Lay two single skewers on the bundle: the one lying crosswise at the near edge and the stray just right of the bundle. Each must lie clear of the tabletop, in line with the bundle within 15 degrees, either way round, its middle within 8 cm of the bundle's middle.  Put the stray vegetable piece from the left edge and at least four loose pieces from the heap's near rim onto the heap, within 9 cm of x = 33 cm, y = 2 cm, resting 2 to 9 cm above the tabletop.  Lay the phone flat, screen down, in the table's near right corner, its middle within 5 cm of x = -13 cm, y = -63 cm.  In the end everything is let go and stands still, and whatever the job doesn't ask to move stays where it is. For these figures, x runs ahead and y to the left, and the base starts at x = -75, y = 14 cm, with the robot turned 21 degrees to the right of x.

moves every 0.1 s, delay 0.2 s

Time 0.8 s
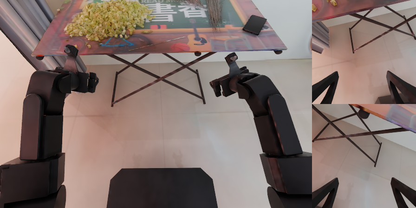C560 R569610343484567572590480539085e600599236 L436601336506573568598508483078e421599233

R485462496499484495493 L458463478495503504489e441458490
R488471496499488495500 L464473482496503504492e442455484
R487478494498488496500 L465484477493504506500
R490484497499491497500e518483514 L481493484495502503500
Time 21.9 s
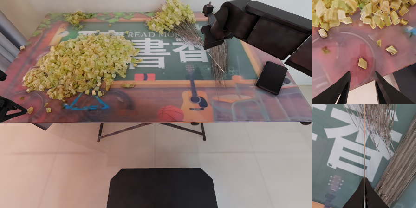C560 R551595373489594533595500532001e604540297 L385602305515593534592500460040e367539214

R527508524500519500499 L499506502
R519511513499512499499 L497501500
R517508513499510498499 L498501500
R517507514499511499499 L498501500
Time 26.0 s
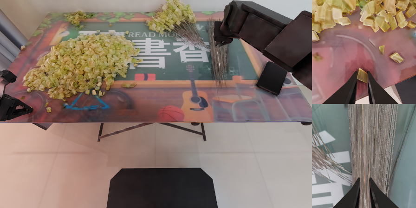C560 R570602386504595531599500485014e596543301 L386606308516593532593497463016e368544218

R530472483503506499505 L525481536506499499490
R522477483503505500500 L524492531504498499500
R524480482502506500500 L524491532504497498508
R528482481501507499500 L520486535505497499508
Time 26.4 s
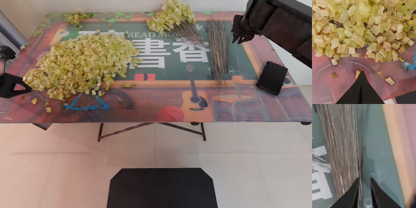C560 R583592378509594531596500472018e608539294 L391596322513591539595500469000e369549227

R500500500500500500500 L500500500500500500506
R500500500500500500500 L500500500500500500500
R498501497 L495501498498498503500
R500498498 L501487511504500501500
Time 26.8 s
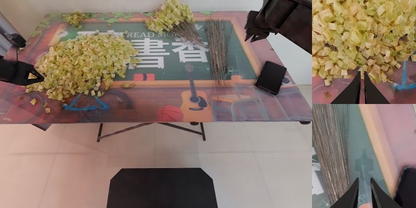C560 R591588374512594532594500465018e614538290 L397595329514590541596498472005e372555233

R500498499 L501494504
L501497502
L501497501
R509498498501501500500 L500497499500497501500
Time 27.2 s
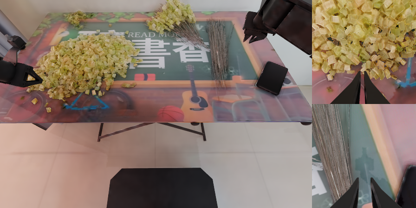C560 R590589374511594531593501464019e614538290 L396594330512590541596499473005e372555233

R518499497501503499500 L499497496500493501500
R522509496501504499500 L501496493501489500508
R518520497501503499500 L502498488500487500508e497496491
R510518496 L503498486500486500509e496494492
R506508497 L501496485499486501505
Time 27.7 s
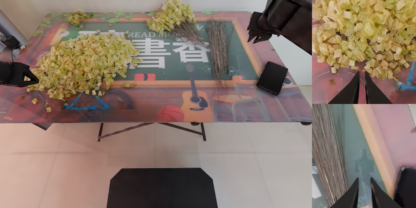C560 R595590373513593533593500462019e615538288 L394594329505590542599499489010e372555232

R503498500 L498495485499486502507
R503498501 L498495487499486501505
R503498501 L499494487500485501507e496490500
R503498501 L501496488500485500505e495488503
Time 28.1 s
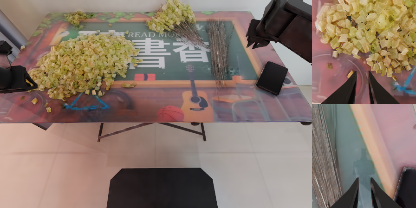C560 R596594372514594532592499462019e616541287 L392594323495591540599499514019e372555230

R502498501 L502497485498487502508
R502497501e501493501 L497493487499485502506
R502497501e501493501 L499493490500486501507
R504498500 L499495491500486501505e494483511
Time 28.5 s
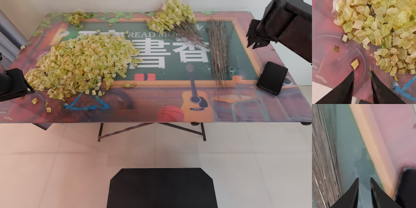C560 R596594372513594532592501461019e616541287 L391595317485592535592499540028e372554230

R501503499 L500502496500492501505e494483510
R499503499 L496503500500499504500
R499502499 L495504501
R499502499 L496507500499498501500e498493504
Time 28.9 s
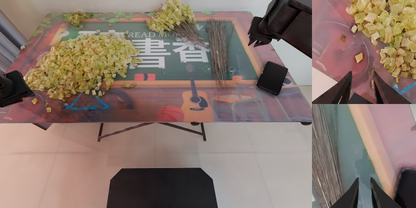C560 R597593373513594533592501461019e616539288 L390596314480593532584499555035e371552234

L496508500e498492505
L494506501
L490501502500498502500
L491503501500497501500
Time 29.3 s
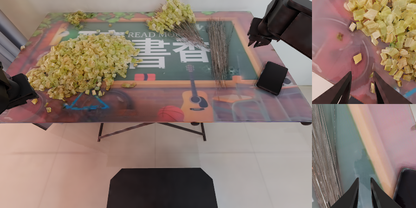C560 R597593373514594532592500461019e616539288 L391599315479593531583500556035e371552235

L494501501
L496500500e498493502
L498500500e498493502
L496498500
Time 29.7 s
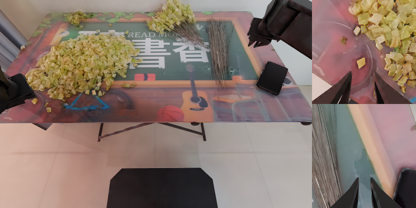C560 R597593373514594532592500461019e616539288 L389600315478592531582500558035e371552235

L494495501
L494495500
L495496500
L497498500
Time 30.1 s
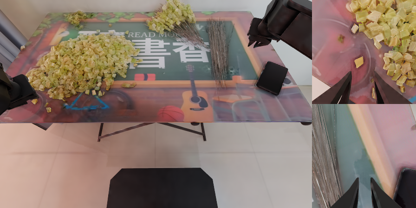C560 R597593373514594532592500461019e616539288 L389601315479593531582500558035e371551235

hold
hold
hold
hold
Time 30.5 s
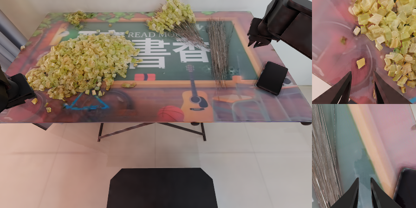C560 R597593373514594532592500461019e616539288 L389600315478592531582500558036e371550235

L496506502
L494511504499499499500
L494514503498498498500
L497513503499499497500
L502512503500499497500
L504509502
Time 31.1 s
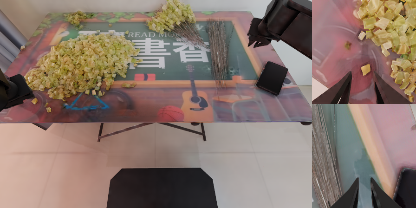C560 R597593373514594532592500461019e616539288 L385602316476592530581502558036e371550235

L507508501
L506509501
L506512502
L506514501
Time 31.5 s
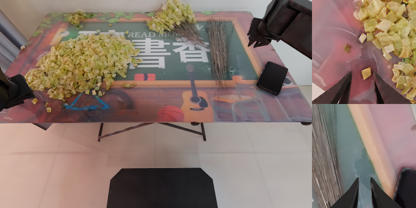C560 R597593373514594532592500461019e616539288 L384603317476592530581502559036e371551235

L506514501499500497500
L506512500
L506509500
L507507500
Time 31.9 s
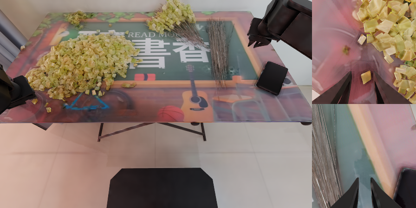C560 R597593373514594532592500461019e616539288 L383606318476592530581502559036e372553236

L507507500
L508507500
L506505499
L502503499
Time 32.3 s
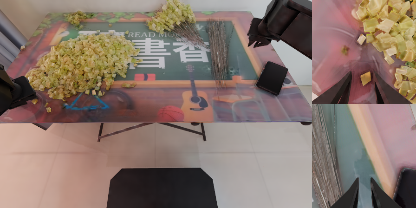C560 R597593373514594532592500461019e616539288 L384607318477593530581501559036e372553236

hold
hold
hold
hold
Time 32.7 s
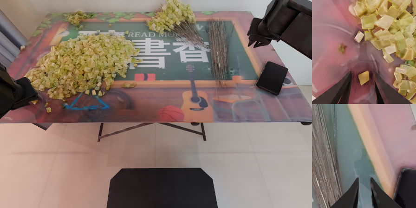C560 R597593372514594532592500461019e616539288 L385608318478593530581500559036e372554236

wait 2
L500500500500500500473
L500500500500500500473
L500500500500500500486
L501500500500500500493
L500500500500500500494
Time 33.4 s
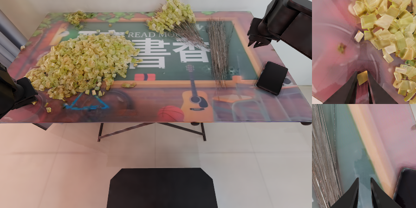C560 R597593372514594532592500461019e616539288 L385608318478593530581500559016e372554236

L501500500500500500494
L501489501
L502478503501501500490
L509468520504504502490
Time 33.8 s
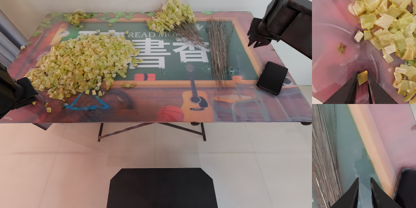C560 R597593372514594532592500461019e616539288 L385608318479593529580500560016e372554236

L515462534506507504490
L517468540506507504490
L517481535504506503490
L519492532503506502490
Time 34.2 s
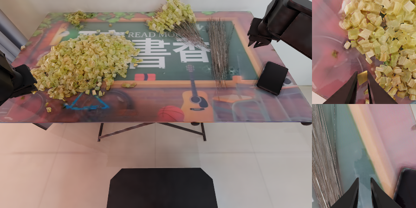C560 R597593372514594532592500461019e616539288 L389598326479592534583499556016e373552243

L517491532503505502490e508496528
L515489532504504502490e508492529
L514487533504505503490
L516492532503505503490
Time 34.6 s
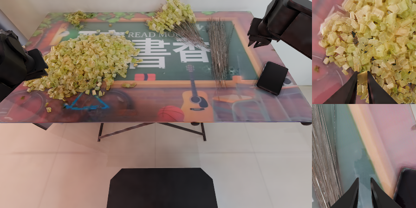C560 R597593372514594532592500461019e616539288 L397593339480590540587498548016e376553254

L517494534503505503490
L517494533503505502490
L515495534504504502490
L514497534504504503490
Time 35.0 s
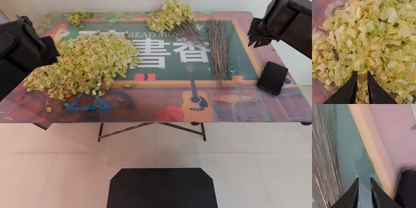C560 R597593372514594532592500461019e616539288 L405591351482587545591498541016e381553264

L515499533503504503490
L515500533503504503490
L512500532504504503490
L510501527503503502490
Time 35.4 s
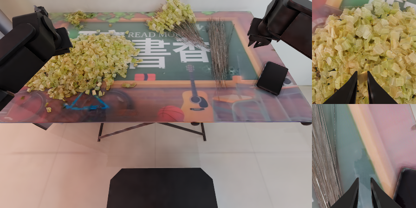C560 R597593372514594532592500461019e616539288 L412590365484585551594498534016e388554273

L507501520502502502490
L505500517502502502490
L504499515502501502490
L503499512501501502490
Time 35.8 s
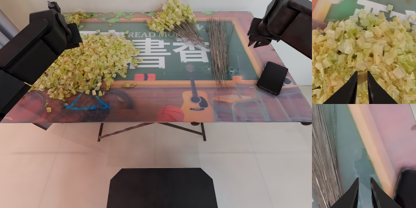C560 R597593372514594532592500461019e616539288 L417592374485582555596498529016e394556279

L503499510
L502498509
L502497509502501502490
L503497509502501502490
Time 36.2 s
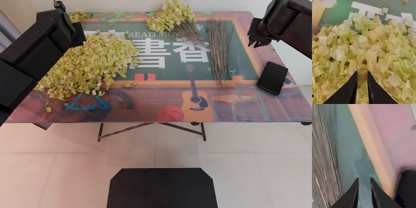C560 R597593372514594532592500461019e616539288 L419593378486582556596498528016e396556282

L502498508501501502490
L501498507
L500499504
L500499503
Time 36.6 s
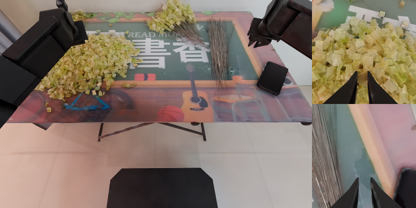C560 R597593372514594532592500461019e616539288 L420592381486581557596498526016e398556283

L500499503
L500499503
L500499502
L500499502
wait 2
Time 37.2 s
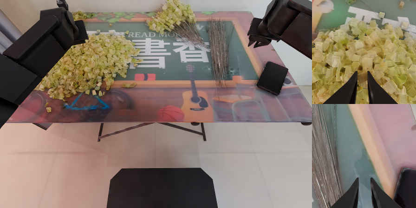C560 R597593372514594532592500461019e616539288 L420592381486581557596498526016e398555284

hold
hold
hold
hold
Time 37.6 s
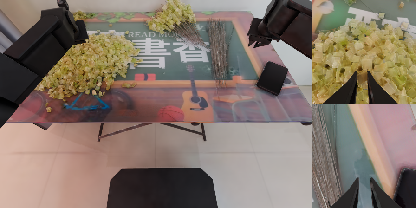C560 R597593372514594532592500461019e616539288 L420592381485581557597499526016e398555284

L499500500500500500515
L500500500500500500515
L499500500500500500512
L496500499
L496500499
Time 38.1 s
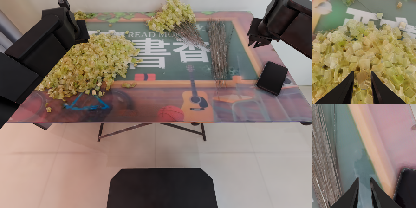C560 R597593372514594532592500461019e616539288 L421592382486580558597499525028e399555285

L496500499
L498500499
L497493493499499500500
L496484487
L494484476500499500500
L493488467500498500500
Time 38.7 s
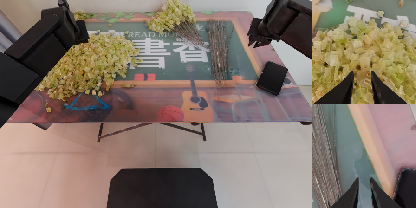C560 R597593372514594532592500461019e616539288 L421592380485582556596499527029e398555284

L495496463499499500500
L498498463498499499500
L497495463498499499500
L496493463499499499500
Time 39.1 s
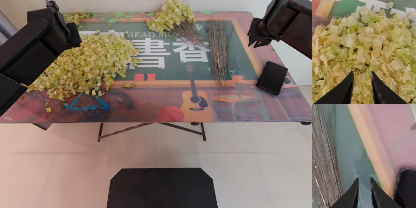C560 R597593372514594532592500461019e616539288 L417589368483584552595499532029e391554277

L498495476
L499495477500500500500
L498494470499499499500
L494495461498499499500
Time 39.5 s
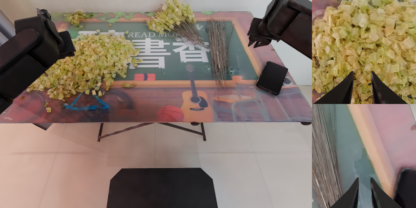C560 R597593373514594532592500461019e616539288 L416589356482586548594499535029e386554270

L495495475e485487485
L498493477501500499500e486485487
L497494469499499499500
L497494461498499499500
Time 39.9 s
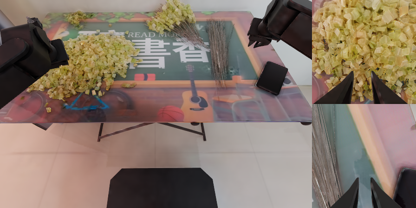C560 R597593372514594532592500461019e616539288 L413590345482588545592499539029e381551264

L500499473
L501497475498501499500
L498497468498499498500e488485483
L494497459497498499500e485481477
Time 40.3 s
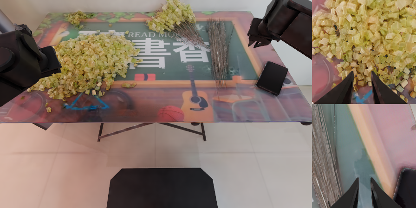C560 R597593372514594532592500461019e616539288 L411589334481589542591499542029e376547258

L496495474
L501498475499501500500
L500499467498499499500
L496497459497499499500
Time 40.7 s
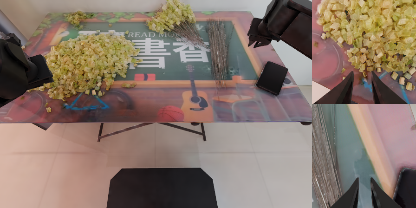C560 R597593372514594532592500461019e616539288 L409589323481590538589499546029e372543252

L498494475
L498501478499500499500
L497508476499499498500
L494511472498499498500
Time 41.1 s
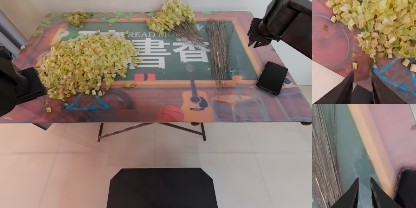C560 R597593372514594532592500461019e616539288 L407590311481592535588500548029e369541245

L496503482
L498503495
L500506503
L500511501
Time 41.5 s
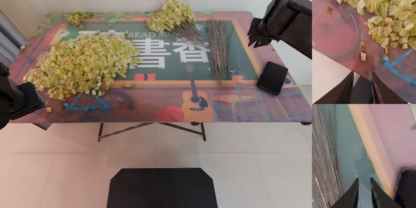C560 R597593372514594532592500461019e616539288 L405594304481593532587500550029e368542238

L500511502
L503510502
L503509502
L503509502
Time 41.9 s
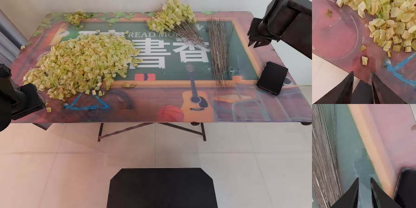C560 R597593372514594532592500461019e616539288 L403597305480592533587501550029e368543237

L503509502
L503508502
L504505500
L504502500e503509499
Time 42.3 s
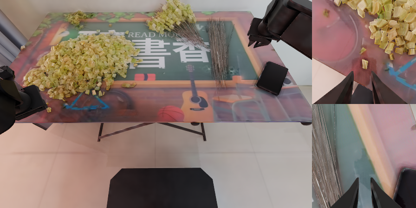C560 R597593372514594532592500461019e616539288 L403600306480592533587501550029e369545237

L504501500e503508499
L504502501
L505502500
L505501500
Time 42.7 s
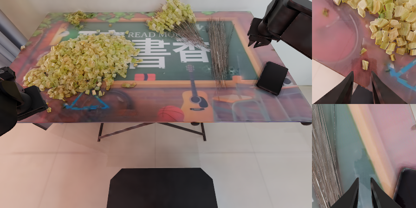C560 R597593372514594532592500461019e616539288 L403601306480592533587501550029e369547236

L504500501
L502500501
hold
hold
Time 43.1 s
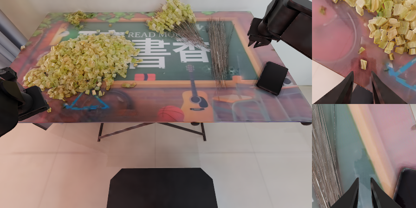C560 R597593372514594532592500461019e616539288 L404601306482593533587500550029e370548236

hold
L499505503
L497509506
L495511506
L495509504
